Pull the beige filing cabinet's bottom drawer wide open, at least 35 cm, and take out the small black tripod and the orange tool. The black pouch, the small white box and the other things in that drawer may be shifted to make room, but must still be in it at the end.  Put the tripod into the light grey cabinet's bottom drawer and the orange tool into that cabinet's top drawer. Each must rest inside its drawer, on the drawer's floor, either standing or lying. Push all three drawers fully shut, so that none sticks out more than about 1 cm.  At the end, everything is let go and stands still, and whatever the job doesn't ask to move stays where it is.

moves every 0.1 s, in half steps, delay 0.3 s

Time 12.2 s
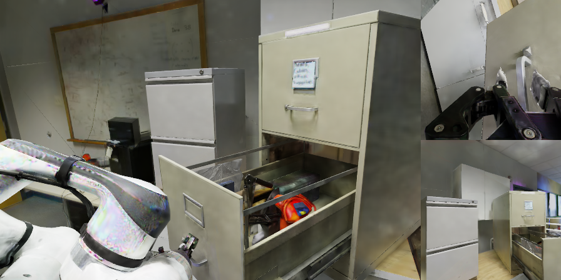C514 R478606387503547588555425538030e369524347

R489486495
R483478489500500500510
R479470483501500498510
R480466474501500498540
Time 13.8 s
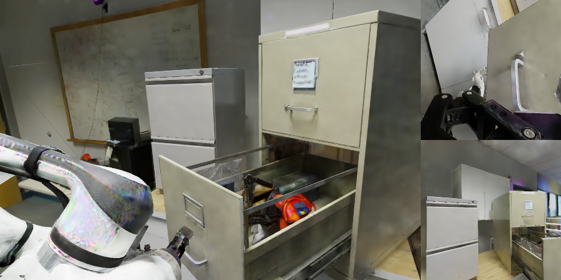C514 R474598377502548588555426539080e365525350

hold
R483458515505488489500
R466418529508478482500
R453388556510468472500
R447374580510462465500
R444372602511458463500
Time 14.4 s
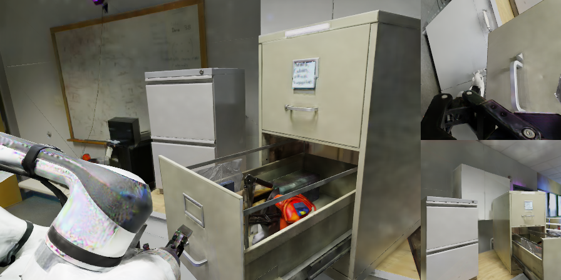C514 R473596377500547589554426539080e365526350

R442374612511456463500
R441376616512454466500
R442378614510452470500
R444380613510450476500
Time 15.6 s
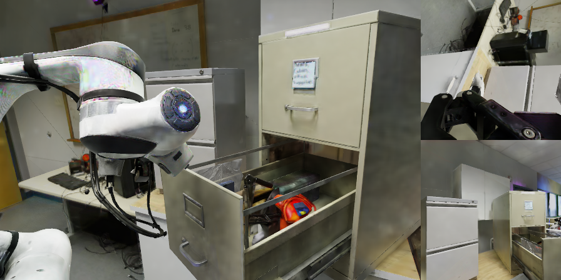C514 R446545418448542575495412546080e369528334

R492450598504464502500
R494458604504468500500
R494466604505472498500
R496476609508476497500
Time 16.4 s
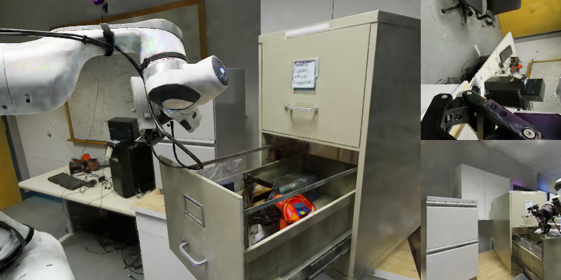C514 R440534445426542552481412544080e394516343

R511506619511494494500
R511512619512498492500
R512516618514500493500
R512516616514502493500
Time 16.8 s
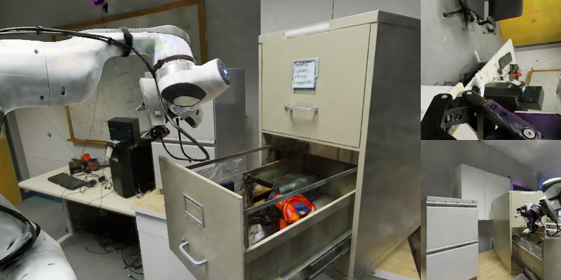C514 R440535458423543548477412542080e402513351

R511518615516504494500
R512520616516504494500
R511520615515506495500
R511522615517508496500
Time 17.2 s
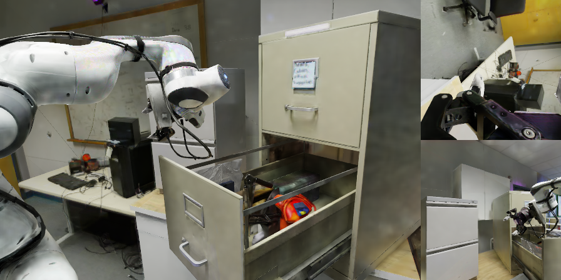C514 R442539472424543549475412539080e408513357

R510522617519508497500
R509524614520510498500
R509524614520512498500
R511526615522514498500
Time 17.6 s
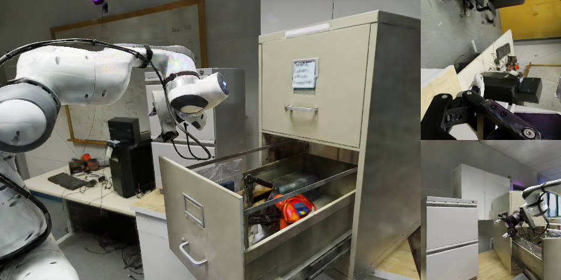C514 R443544486426542553474410536080e412513363

R510526612522514498500
R510526612526516500500
R510528612528518501500
R510530610528520501500
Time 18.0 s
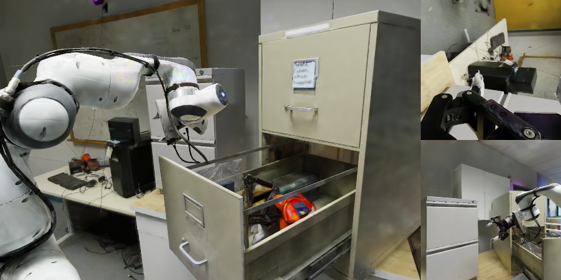C514 R444548499429539558476408531080e415513368

R509534608530522502500
R509536608530524502500
R509538603532526502500
R508542601531528504500
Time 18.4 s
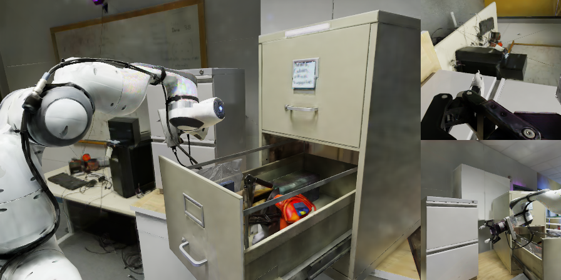C514 R446553515433529568480404521080e419515375

R509546597533528505500
R508548596533530505500
R508548596531530504500
R507548592528530505500
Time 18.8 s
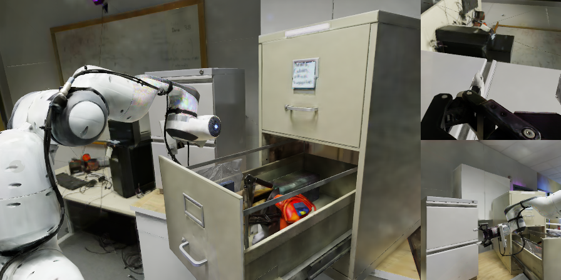C514 R447557528439517578484402510080e422516381

R506544594526528504500
R507538598524528504500
R507536598523526503500
R506530580515522500500
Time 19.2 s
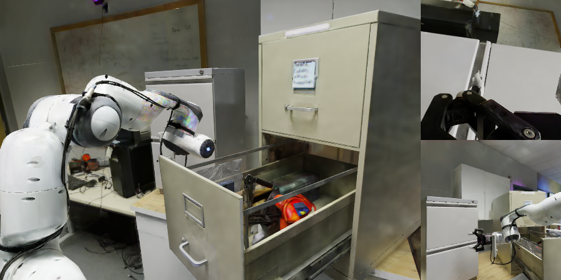C514 R448563541449501586489401495080e426519388

R500524572511518500500
R499518565507516499500
R497512559504514500500
R495512554503512499500
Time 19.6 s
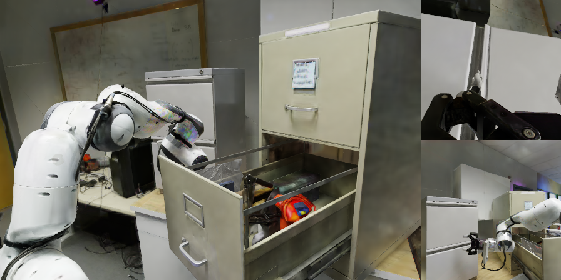C514 R448567553457488590492402483080e429524397

R495514548501512498500
R496514542501512498500
R495516537501510498500
R495516533500510500500
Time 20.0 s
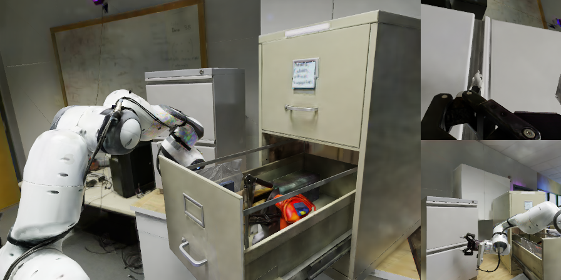C514 R448567559460484590492402480080e431527401

R495516533498510499500e491512522
R496516531498510499500
R494516526497510497500
R496516520497508497500
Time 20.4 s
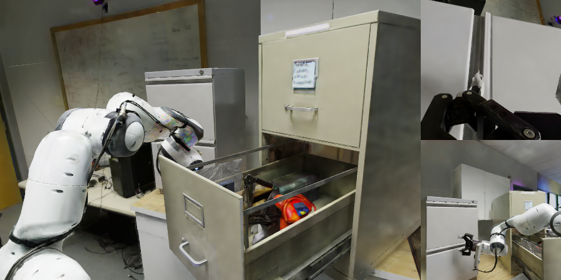C514 R447567562461482591492403478080e432529404

R498514514497508497500
R502514512494508498500
R502514510494508498500
R501514509494508498500
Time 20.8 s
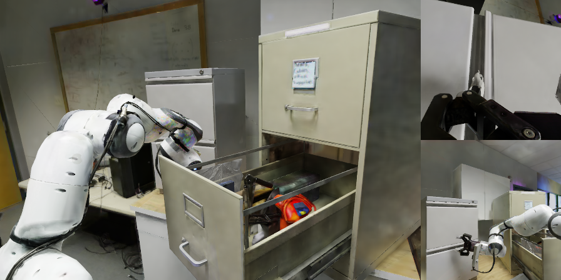C514 R446567565462481591493403477080e431530406

R497512507496506498500
R496508505
R499504502
hold
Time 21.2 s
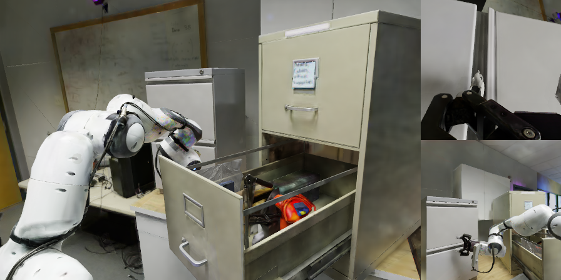C514 R447569566464483592491403479080e431530406

R505500498
R503500499
hold
hold
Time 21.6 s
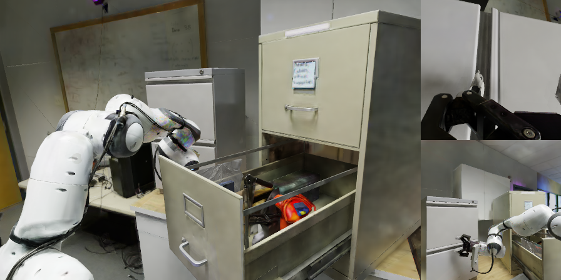C514 R447569566465484592491403479080e430530406

hold
R491496516
R484496528
R480496537
R484498532
R487498531
R493498527
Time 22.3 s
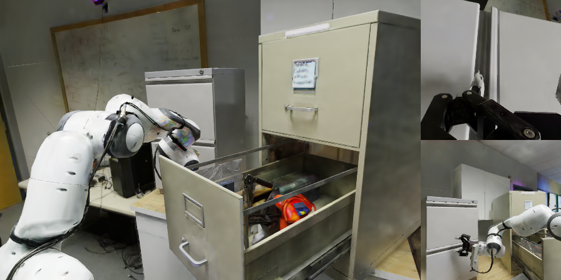C514 R445569568465484592491403479080e430531407

R494498526
R494498526
R492498525
R491498527
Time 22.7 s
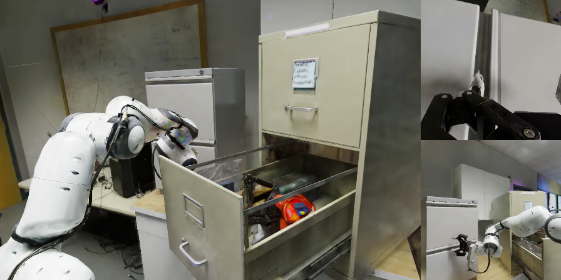C514 R444568571465484592490403479080e430533410

R490498524
R494498519
R497500512
R499500508
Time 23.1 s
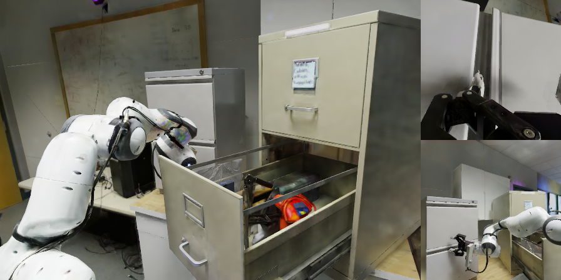C514 R442568574465484592490403479080e430534411

R500500506
R500500504
R500498504
hold
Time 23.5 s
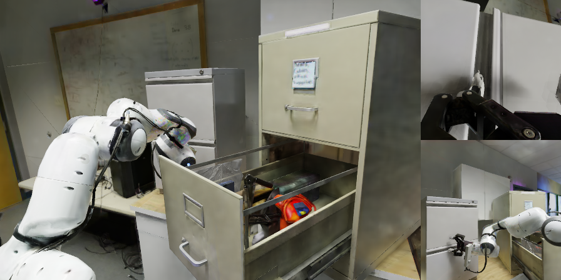C514 R442568575465484592490403479080e430535412

hold
hold
hold
hold
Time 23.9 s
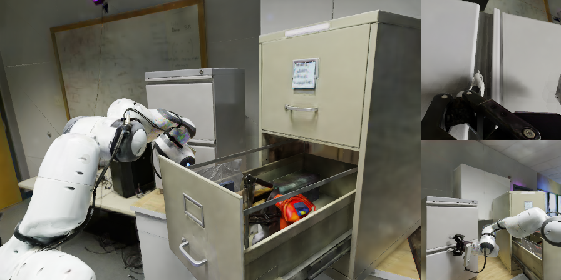C514 R442568576465484592490403479080e430535413

hold
R499490497
R499480497
R499470497
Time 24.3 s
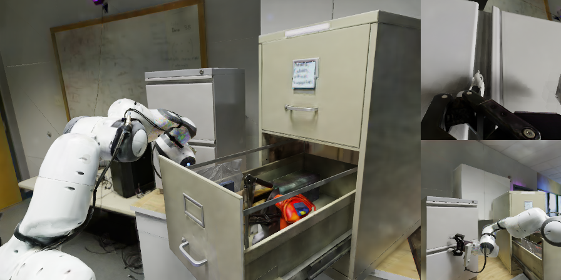C514 R442568576465483592491403479080e430535413

R499464497
R494444489
R491418481
R478414454
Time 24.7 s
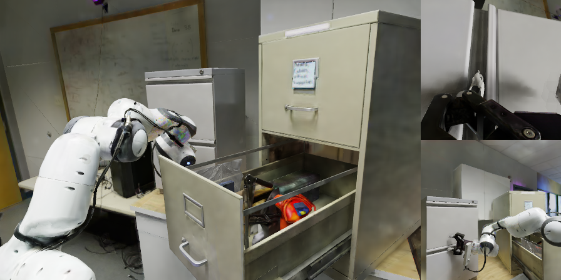C514 R443566576466483592492402480080e430535413

R464410424506498496500
R463408422508496497500
R453408400510496498500
R447408387512496498500
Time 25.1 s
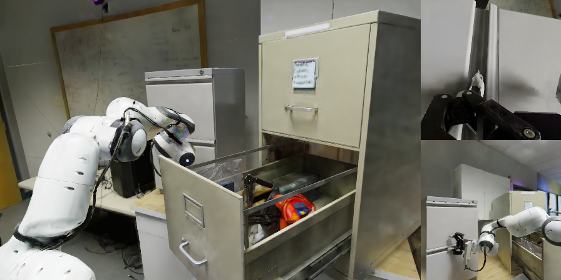C514 R442566576466487593492402483080e429534412

R454408398513498499500
R450408390516498498500
R445408382517496496500
R454408398519496497500
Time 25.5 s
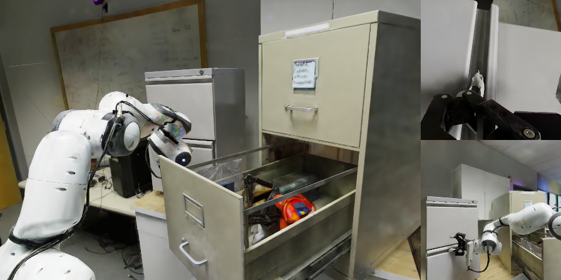C514 R439567569466490594491401486080e427529406

R450408390519496497500
R447408383520496500500
R455408399520496500500
R450408390520496498500
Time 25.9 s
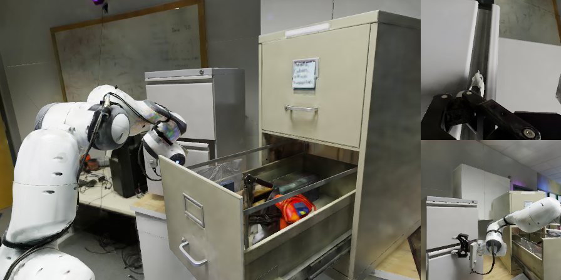C514 R434567559466491594491401488080e423523398

R447408383520496498500
R455408399520498498500
R450408390520498498500
R447408383520498498500
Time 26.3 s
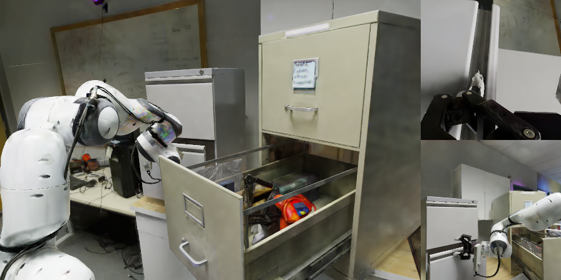C514 R430567551466492594491401488080e419519390

R455406399522496498500
R450406390522496498500
R448406385522496498500
R456406402522498500500
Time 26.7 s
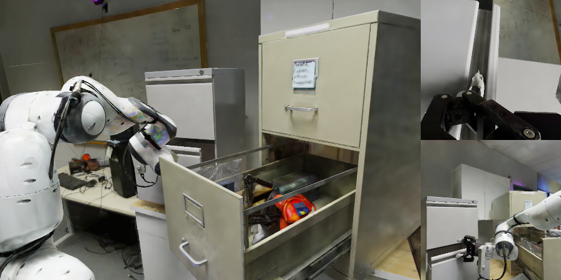C514 R426567543466492594491401488080e416516383

R451406393522498500500
R448406385522498500500
R456406402522496498500
R451406393524496499500
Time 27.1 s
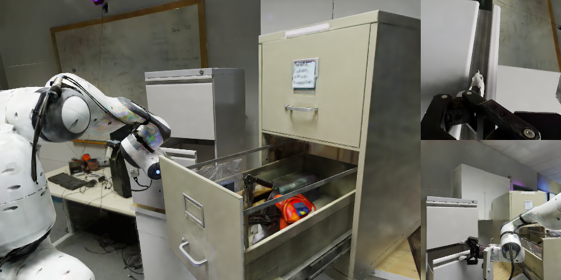C514 R421567533466493594491401489080e411514374

R448406385523496501500
R458406402523498501500
R453406394523498501500
R449406388523498501500
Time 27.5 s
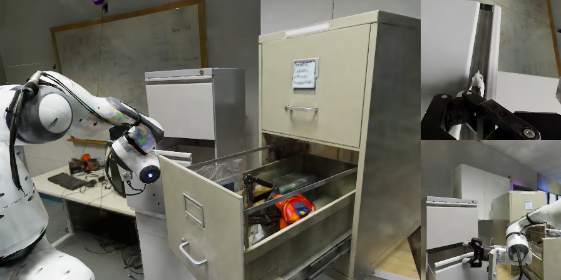C514 R417567525466493594490401489080e407513367

R460436408523498501500
R471466429523498501500
R481496453523498501500
R488502467521498502500
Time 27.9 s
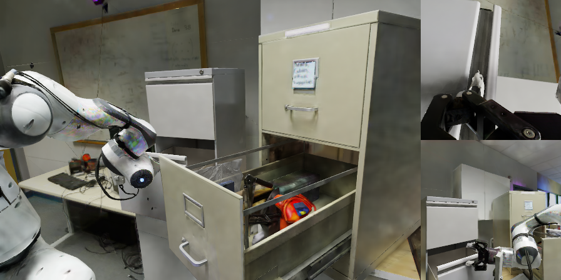C514 R413567516466493594490401489080e403513359

R490514468515498500500
R495526465511500500500
R486518444509500499500
R477508425509502499500
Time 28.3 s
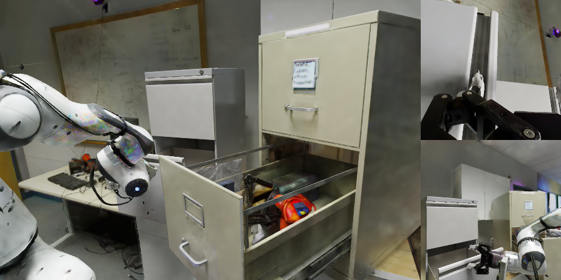C514 R409567511465487593491402483080e401513355

R484482404506504492500
R490458390503504482500
R500444381499506476500
R529426395492508466500
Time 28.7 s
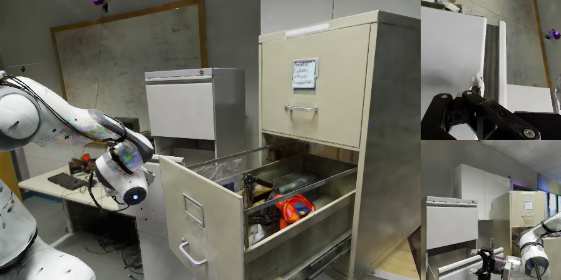C514 R407572507464487592491402483080e400514353

R554412412488508460500
R581408425484512456500
R602408438482514456500
R602426443481516462500
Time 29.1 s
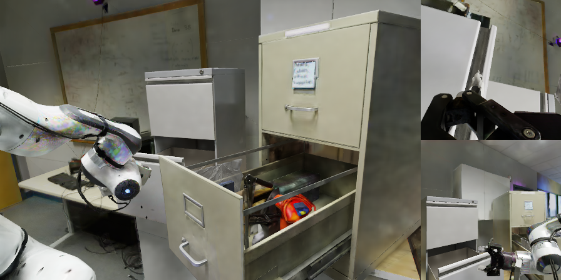C514 R409564495465497594475404487080e392518336

R596442447481518468500
R586460449481518473500
R581474445481518477500
R581478441481518479500
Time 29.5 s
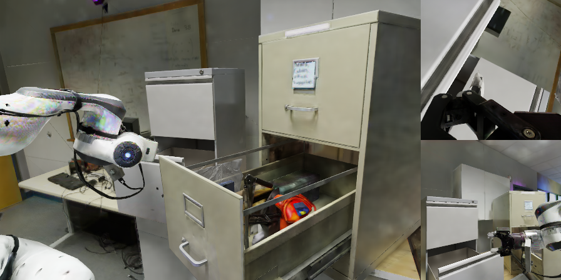C514 R423551487474514596453412500080e385524325

R581482436482518482500
R580486432481520483500
R578488426481520483500
R576492426480520485500
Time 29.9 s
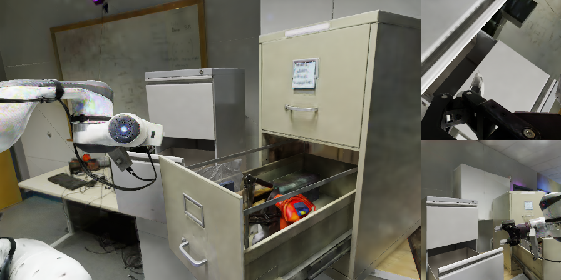C514 R435547481486526595442419514080e380528323

R575494425479518487500
R571498423477516488500
R568500426476512490500
R568500424475510492484
